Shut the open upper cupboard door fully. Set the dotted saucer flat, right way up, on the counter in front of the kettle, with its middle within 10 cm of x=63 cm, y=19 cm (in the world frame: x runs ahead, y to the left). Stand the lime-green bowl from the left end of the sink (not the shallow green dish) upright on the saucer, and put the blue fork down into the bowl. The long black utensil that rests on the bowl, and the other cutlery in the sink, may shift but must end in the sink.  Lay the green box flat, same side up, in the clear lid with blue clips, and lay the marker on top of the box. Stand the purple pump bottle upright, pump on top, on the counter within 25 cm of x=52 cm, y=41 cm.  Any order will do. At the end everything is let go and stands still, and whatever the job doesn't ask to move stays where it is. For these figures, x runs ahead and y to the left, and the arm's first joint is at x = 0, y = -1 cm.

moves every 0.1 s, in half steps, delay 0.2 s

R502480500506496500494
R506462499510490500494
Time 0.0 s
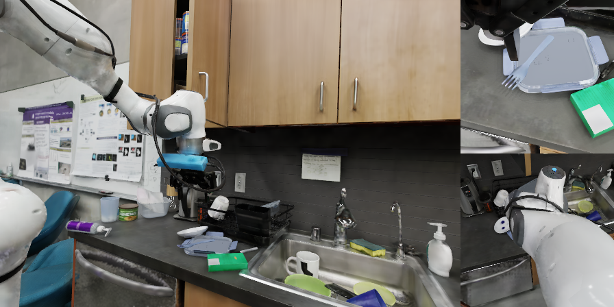C500 R472545437503597526403496526089e392452334

R510422500521482501484
R512386499531474501488
R512360497538466503477
R509346496542462504487
R509342496542460504474
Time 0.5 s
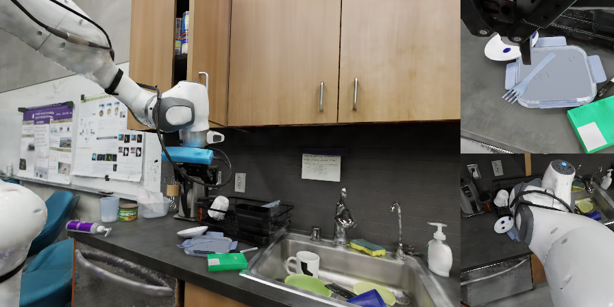C500 R475536437502594534402495518070e392453330

R507342496542460502485
R508344500542460502473
R509346502542460502482
R513346501542460502476
R515346500542458502486
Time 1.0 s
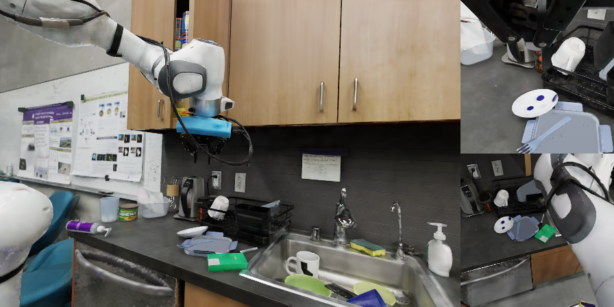C500 R478508435491582557400493495035e394457318

R513346503541458500474
R512346505541460500484
R491372521533468500484
R471398534524476498491
R454434540514484499500
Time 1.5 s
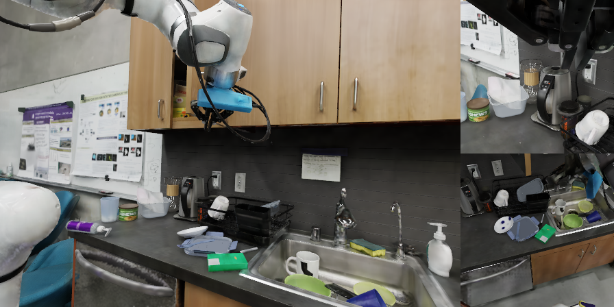C500 R481481435476564573404497471005e403460314

R448460540506488499500
R450476531504492499500
R452484522
R455490517
R454492515
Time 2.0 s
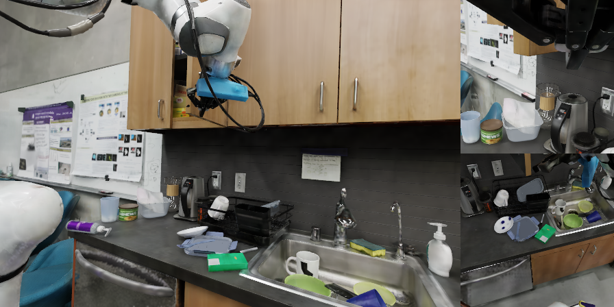C500 R474471441470560574407500462000e406460315

R446494522503510503500
R435494529504514501500
R420494536504518501500
R414496542504520501500
R412498545502520501500
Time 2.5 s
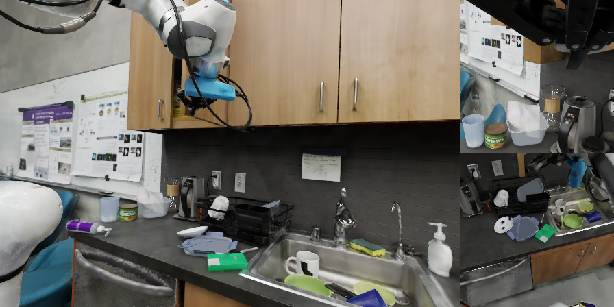C500 R465470446471560575407500464000e403461313

R417500547502520501500
R422502550505520503500
R427502555505520503500
R446502540504516501500
R450502546502516501500
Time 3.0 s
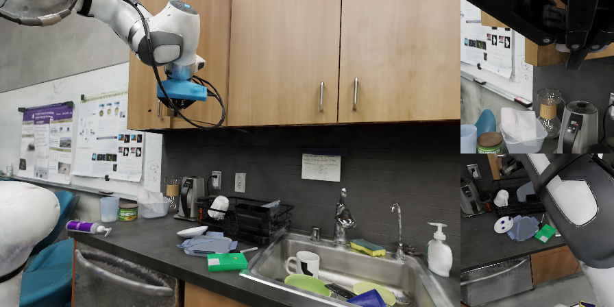C500 R448470456478560577404500473000e395461311

R451500551502518501500
R448498563502520501500
R460500553502516501500
R466502560502516501500
R467500568502518501500
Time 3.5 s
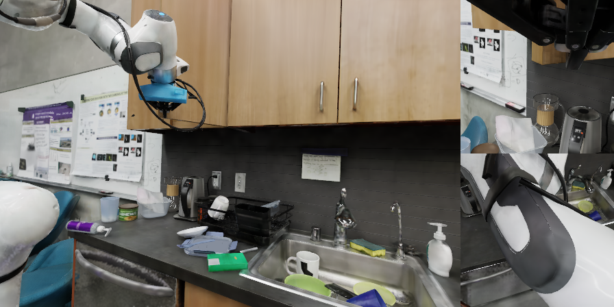C500 R437470465485559579402500481000e392460312

R466500579502520501500
R473500566502516500500
R475500574500516500500
R481496581500518500500
R481492591502520500500
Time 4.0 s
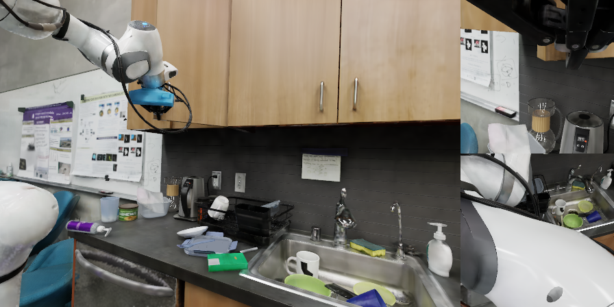C500 R428471477491559580401500488000e389457318

R488492577502516500500
R492492584502516500500
R497490589500518498500
R498490599500520498500
R500490584501516498500
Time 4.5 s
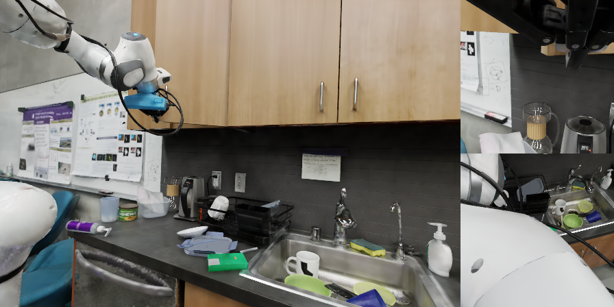C500 R422471490496559581400499496000e388454328

R502490592501516498500
R508490597501516498500
R510488605502518500500
R510488588502516500500
R515488593502516500500
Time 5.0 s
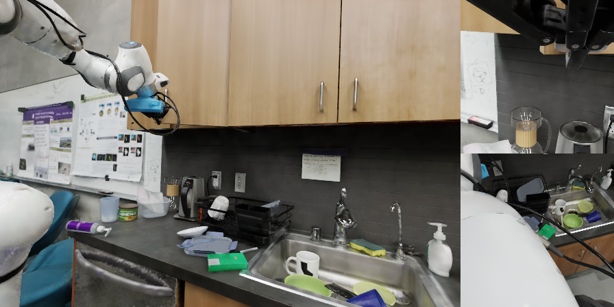C500 R420471504504560580400500505000e387451341

R520486598502516500500
R522486606504516499500
R519486592504514499500
R522488587504512501500
R521486577504512501500
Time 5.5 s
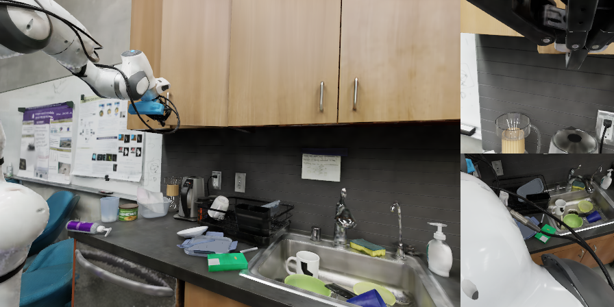C500 R421472519512560579401501514000e389450355

R521484569504510501500
R519484561504510501500
R517486551504508501500
R515486544504506499500
R513488536
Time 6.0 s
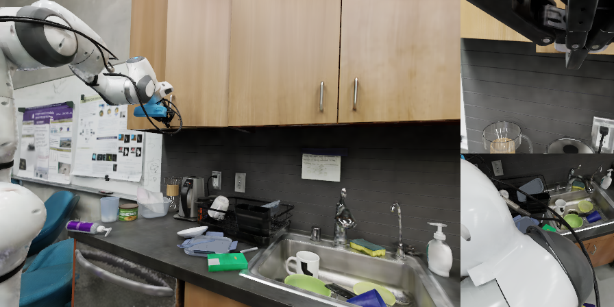C500 R424472530516560579402500520000e393451365

R512488532502504500500
R512490530
R512490530502506500500
R511492526
R509492520
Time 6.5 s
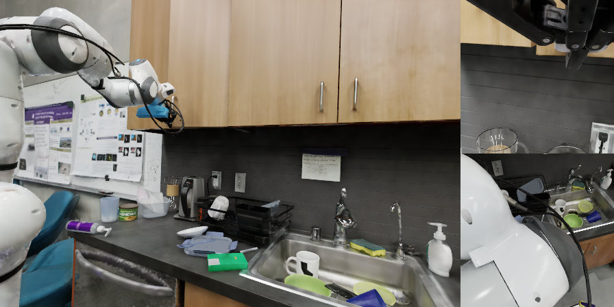C500 R425471535518559579402500522000e395452370

R508492515
R507492511
R506494507
R506494507
R503496505
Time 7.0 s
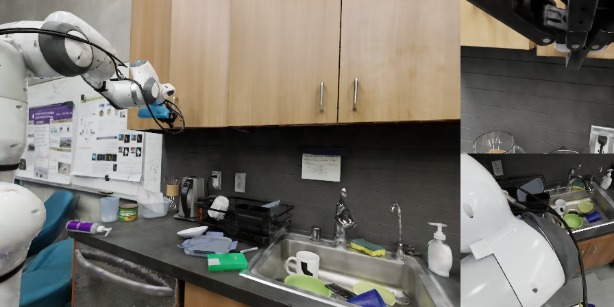C500 R426471537519558579403500523000e396453372

R503498503
hold
hold
hold
hold
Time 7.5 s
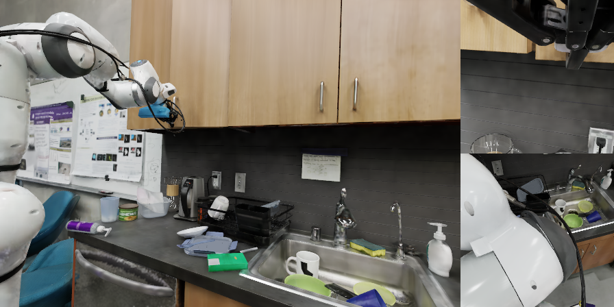C500 R426470538520558579403500524000e397453373

hold
R503500503
R504500509
R505500511
R508500516
R509500518
R506500517
